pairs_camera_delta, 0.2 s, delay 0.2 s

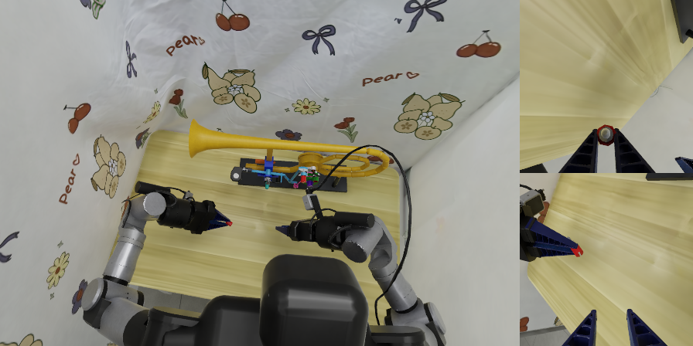R 65 165 1124, -71 -5 70, 70 0 71, 26. L -110 161 1209, 74 20 64, 51 -79 -34, 15. Camera 1292, 1 -41 -91

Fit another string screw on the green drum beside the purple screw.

R: grip=-1 | L: position x=+45 y=-1 z=-17 rotation rx=-10.0 ry=+12.5 rz=-7.3 grip=-15
